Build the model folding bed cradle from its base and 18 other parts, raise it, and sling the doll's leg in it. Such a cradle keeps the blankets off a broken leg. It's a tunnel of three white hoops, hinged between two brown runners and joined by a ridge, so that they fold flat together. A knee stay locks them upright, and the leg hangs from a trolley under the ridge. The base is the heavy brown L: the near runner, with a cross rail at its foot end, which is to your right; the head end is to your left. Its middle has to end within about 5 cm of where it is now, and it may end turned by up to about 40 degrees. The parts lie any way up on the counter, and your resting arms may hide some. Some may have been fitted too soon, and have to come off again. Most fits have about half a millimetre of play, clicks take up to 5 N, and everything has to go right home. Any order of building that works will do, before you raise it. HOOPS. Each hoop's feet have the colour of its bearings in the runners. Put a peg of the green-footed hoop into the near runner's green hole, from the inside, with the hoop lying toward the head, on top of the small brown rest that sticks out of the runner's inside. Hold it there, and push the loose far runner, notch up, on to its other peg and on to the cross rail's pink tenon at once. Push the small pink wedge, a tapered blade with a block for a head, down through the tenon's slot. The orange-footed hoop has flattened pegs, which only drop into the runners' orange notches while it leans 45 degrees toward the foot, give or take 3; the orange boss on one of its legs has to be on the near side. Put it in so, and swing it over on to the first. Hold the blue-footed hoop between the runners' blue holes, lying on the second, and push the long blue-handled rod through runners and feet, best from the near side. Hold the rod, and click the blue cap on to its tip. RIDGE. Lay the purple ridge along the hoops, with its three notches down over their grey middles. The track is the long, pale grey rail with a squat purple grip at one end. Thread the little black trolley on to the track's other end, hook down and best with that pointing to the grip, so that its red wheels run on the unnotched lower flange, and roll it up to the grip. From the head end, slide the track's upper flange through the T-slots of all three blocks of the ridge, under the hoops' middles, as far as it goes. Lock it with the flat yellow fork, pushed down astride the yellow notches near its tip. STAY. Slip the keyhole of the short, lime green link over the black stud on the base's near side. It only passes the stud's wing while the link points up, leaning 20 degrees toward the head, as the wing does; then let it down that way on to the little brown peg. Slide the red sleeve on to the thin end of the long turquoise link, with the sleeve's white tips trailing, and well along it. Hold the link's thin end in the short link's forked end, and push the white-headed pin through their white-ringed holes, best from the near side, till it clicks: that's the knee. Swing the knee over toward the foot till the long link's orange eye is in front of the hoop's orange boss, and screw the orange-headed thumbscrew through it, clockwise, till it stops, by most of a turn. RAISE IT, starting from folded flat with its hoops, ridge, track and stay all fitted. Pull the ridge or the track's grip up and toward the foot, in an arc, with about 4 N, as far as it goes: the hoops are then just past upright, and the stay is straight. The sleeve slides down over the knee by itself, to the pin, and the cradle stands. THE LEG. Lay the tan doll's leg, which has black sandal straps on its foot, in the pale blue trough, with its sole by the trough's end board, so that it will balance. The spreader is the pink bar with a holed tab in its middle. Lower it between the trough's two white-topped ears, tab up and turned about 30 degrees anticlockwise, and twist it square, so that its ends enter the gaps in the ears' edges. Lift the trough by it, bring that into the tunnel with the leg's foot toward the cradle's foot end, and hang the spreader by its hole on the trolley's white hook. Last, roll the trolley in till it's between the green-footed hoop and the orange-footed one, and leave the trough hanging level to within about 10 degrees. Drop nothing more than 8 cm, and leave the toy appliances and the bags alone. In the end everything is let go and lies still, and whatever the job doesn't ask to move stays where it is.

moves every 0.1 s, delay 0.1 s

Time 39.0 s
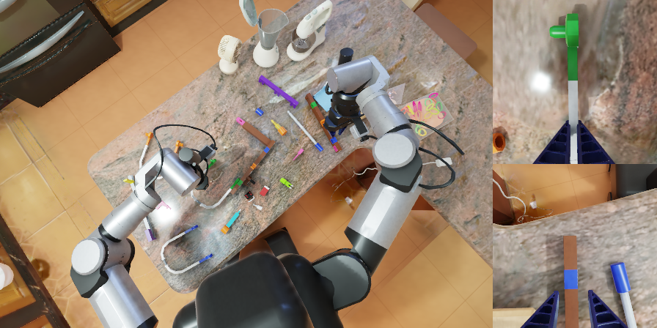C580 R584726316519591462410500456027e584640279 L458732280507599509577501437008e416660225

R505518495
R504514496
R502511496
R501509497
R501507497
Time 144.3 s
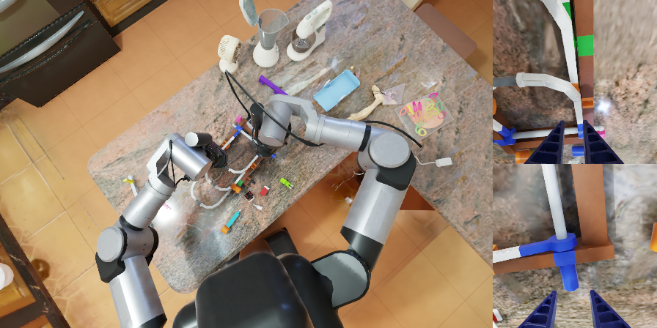C580 R525727304501600498575501567032e578643282 L479722303518595525430494571020e427664230

R496499511499520501500 L500500492507516504500
R495499510499519502500 L500500492507516505500
R494499510499519502500 L501500491507517505500
R495499510499519502500 L501500491507517504500
R496500510498520502500e497508501 L501500491507516504500
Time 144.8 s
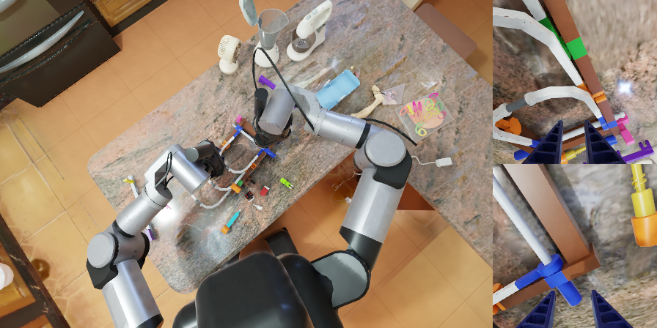C580 R524727310498600496594503533033e576644282 L479721299519593532458478588022e421665227

R496500510498520501500e497509501 L501500491507516505500
R496500510498519501500 L501500491507516505500
R496500510499519501500 L500500492506516504500
R496500510499520501500 L500501492506516504500
R495500510499519502500 L501501491507516504500e491506491
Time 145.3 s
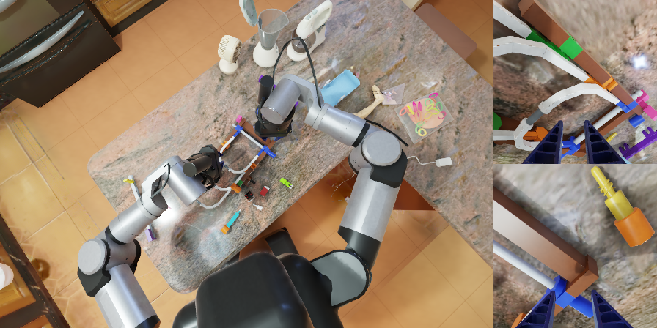C580 R522727315495600495600505497033e575646283 L479721295522590537488465593022e415666223

R495499510499519502500 L501500491507517504500e491506491
R496500509498520502500 L501499491506516504500
R495500510498520502500 L501498492507515504500
R496500510499519501500 L502500491507517504500
R495500510499519501500 L501501491507517505500
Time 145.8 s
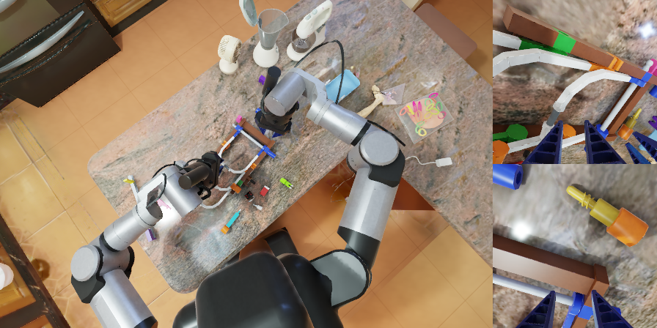C580 R521727319492600496593506465033e574647283 L480721291526587541516454588022e411667219

R495499510499519502500 L500500491506516504500
R495499510499519502500 L501500491506516504500
R496499510499520502500 L500500491506515504500
R496500510498520501500 L502501491506514504500
R496500510498519501500e498506500 L501502494504511503500
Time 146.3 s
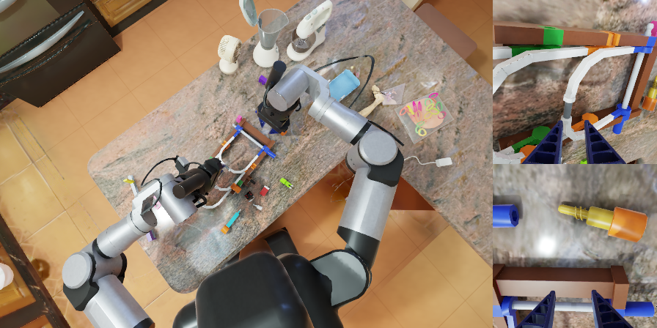C580 R520727324488599497575507434033e574648283 L481721287532585543544447573022e408666215

R495499510499519502500e499506500 L502504496503510502500
R496500510499519502500 L503510501502505501500e503510499
R496500511499519501500 L505517506e508514502
R496500511499520501500 L508519509
R496499510499519502500 L507519510
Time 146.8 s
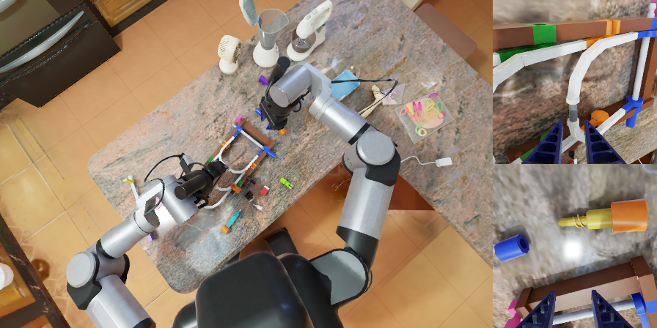C580 R518728329486599499547506412033e573649283 L483725287534584543553445565022e408669215

R497499510499519501500 L503513505
R497499511499519501500 L500505501
R496499511499519501500
R496500511499519501500
R496500511499519501500
